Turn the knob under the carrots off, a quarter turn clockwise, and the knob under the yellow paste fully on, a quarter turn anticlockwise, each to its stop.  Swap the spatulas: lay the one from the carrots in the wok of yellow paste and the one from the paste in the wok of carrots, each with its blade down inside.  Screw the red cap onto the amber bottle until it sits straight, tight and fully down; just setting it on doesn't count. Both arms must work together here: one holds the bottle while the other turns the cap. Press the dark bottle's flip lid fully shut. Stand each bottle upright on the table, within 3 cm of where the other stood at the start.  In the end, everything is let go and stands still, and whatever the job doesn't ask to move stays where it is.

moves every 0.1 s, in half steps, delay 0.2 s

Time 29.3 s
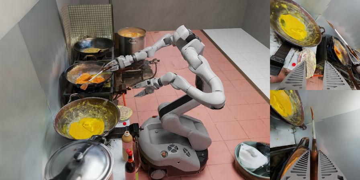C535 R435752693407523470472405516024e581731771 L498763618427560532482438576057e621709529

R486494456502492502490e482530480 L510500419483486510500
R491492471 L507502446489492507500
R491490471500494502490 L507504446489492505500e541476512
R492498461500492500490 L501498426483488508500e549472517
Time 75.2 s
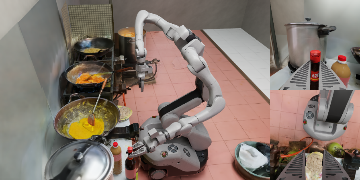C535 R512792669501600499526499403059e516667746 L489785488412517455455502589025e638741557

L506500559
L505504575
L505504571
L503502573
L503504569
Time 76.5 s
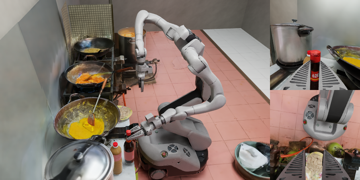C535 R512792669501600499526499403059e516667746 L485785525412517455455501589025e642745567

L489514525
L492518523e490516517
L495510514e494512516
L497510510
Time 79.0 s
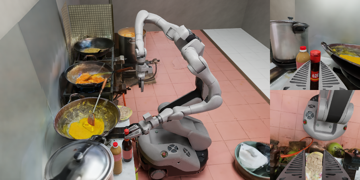C535 R512792669501600499526499403059e516667746 L482791532412516455455501589025e639749571

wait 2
L500502500498500500526
L500502500498500500526
L500502500500500500523
L498494500
L498494500
L498496500
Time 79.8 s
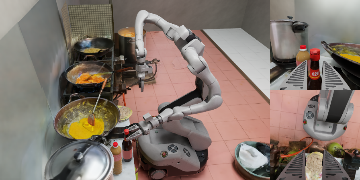C535 R512792669501600499526499403059e516667746 L482792532412517455455502589049e639749572

hold
L527496511
L554498524
L571504531
L550506519
L547510497500510498540
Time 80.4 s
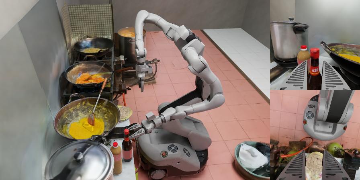C535 R512792669501600499526499403059e516667746 L489791535412516456455502589049e644746572

L556512484500520496540
L552524463501528494538
L535528447501534494519
L518520462498522496509
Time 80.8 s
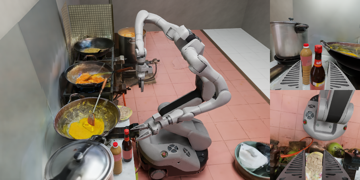C535 R512792669501600499526499403059e516667746 L498792534408517465464502593091e651738570

L498518462499520494500
L481518448501528494500
L481514454498522496500
L468510459498518498500
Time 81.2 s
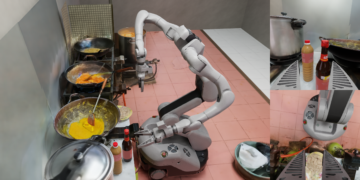C535 R512792669501600499526499403059e516667746 L501796525404520483483502599104e650732559

L454508453500522498500
L449504447500520498500
L463500464500512500500
L469502471500508500500
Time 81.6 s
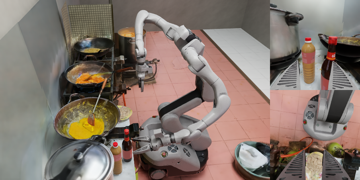C535 R512792669501600499526499403059e516667746 L495800516403523498499502600104e639731548

L470504475500510498500
L469500473500510500500
L474502477500508500500
L478498480500506500500
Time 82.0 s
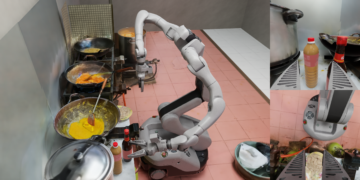C535 R512792669501600499526499403059e516667746 L489801511403524506507502600104e629733543

L482496484
L485496486500504500500
L487498491
L487498491
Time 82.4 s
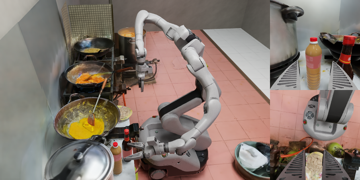C535 R512792669501600499526499403059e516667746 L485801507404525511511502599104e622733540

L491500493502502500500
L493500493500504500500
L491498491
L492498495
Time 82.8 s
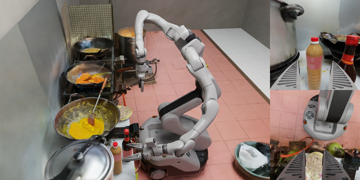C535 R512792669501600499526499403059e516667746 L483802506404525513514502599104e619733539

hold
hold
hold
hold
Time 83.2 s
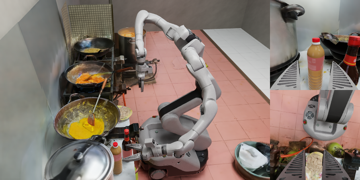C535 R512792669501600499526499403059e516667746 L482801505404525513514502599104e616734538

L473508505
L445518510500502500500
L451506503
L454498501
L451510507
L445510505
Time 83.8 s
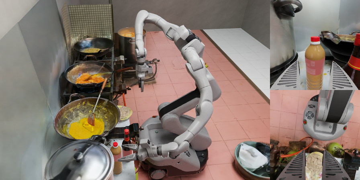C535 R512792669501600499526499403059e516667746 L474804507404525514515502599104e610736538

L452508501
L462504500
L480500500502500502460
L492498499502500500460
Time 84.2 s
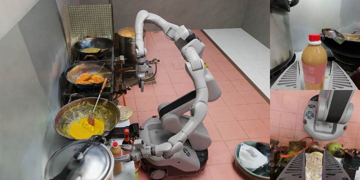C535 R512792669501600499526499403059e516667746 L465807508404525514515502599104e602738539

L498500500500498500460
L500500500500498500460
L502502500500500500460
L500500498500500500460
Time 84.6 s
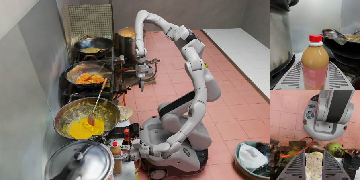C535 R512792669501600499526499403059e516667746 L463807509404525514515502599081e600739539

L500474498
L500448500
L502464502
L504494502
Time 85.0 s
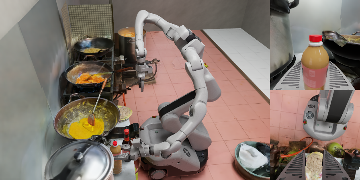C535 R512792669501600499526499403059e516667746 L463803508404525514515502599081e602738538

hold
hold
hold
L522500480502486500490
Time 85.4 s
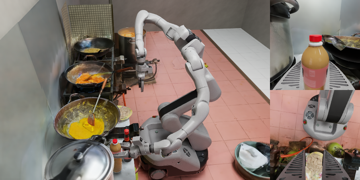C535 R512792669501600499526499403059e516667746 L463800509404525514515502599081e606736538

L544500460502472500490
L558512462502468498490
L562516464502468498490
L562512464502468498490
L560510464502468498490
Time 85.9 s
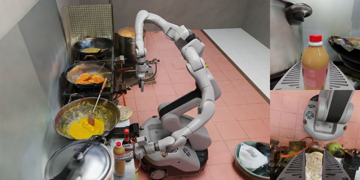C535 R512792669501600499526499403059e516667746 L471799500403524495496502600081e616737540

L536508482502482498490
L532508483502484500490
L533502471500478500490
L535502475500480500490
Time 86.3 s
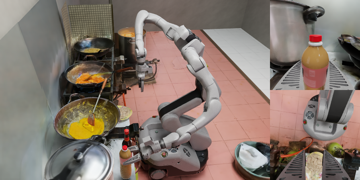C535 R512792669501600499526499403059e516667746 L480800493406525478478502597081e627737545

L521502490500490500490
L515512493500494500490
L513516489500492500490
L511514489500492500490
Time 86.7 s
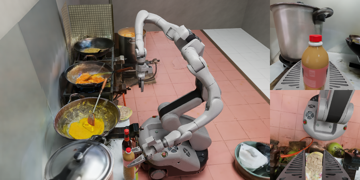C535 R512792669501600499526499403059e516667746 L485801489409525468467501594081e630738548

L504510496
L500510500
L498508500
L498506502
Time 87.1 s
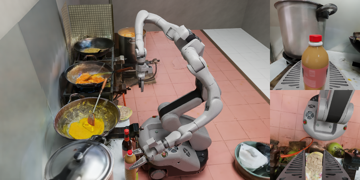C535 R512792669501600499526499403059e516667746 L487804488410525464463501593081e630740550

L498506502
L498508502
L498504502
hold
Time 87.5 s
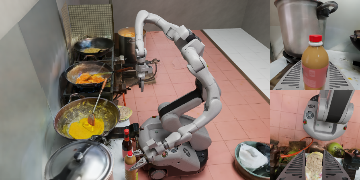C535 R512792669501600499526499403059e516667746 L487806487410525464463501593081e629741550

L498500504
L498500504
hold
hold
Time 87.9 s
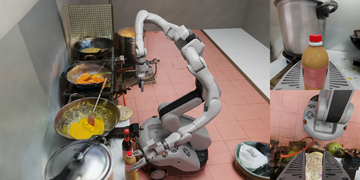C535 R512792669501600499526499403059e516667746 L487807487410525464463501593081e629741550

hold
L500500502498500500523
L500500500498500500523
L500500498500500500520
hold
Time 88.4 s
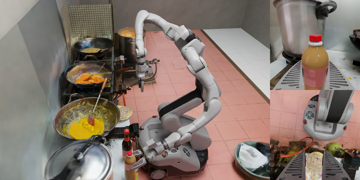C535 R512792669501600499526499403059e516667746 L487807488410525464463502593090e629741550

hold
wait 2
L529494509
L556490520
L568494527
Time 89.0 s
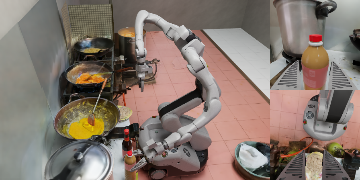C535 R512792669501600499526499403059e516667746 L488806488410525464463502593101e630741551

L570492525
L568490525
L562492522
L539496514
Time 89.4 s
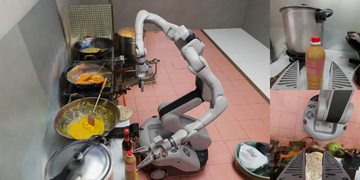C535 R512792669501600499526499403059e516667746 L499803492410524464464502593101e640737554

L541468514
L553434517
L540464518
L521500510
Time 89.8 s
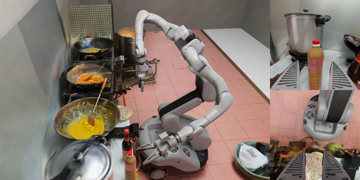C535 R512792669501600499526499403059e516667746 L508796495410523464463502593101e648731556

L508508501
L504504500
L502504500
L502504500
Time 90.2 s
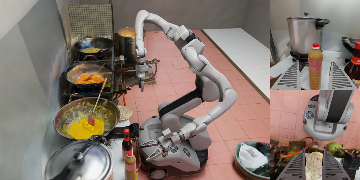C535 R512792669501600499526499403059e516667746 L512794497410524464464502593101e653727558

hold
hold
hold
hold
hold
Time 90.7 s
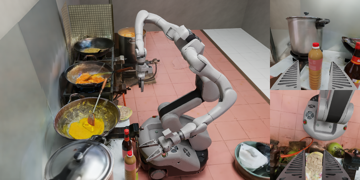C535 R512792669501600499526499403059e516667746 L512794497410525464463502593101e653727558

hold
hold
hold
hold
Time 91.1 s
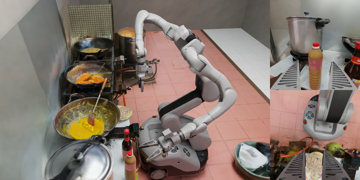C535 R512792669501600499526499403059e516667746 L512794497410525464463502593101e653727558

hold
hold
hold
hold
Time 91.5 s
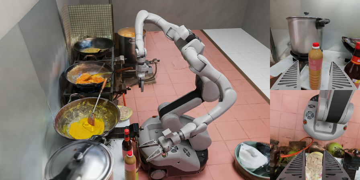C535 R512792669501600499526499403059e516667746 L512794497410525464463502593101e653727558

done
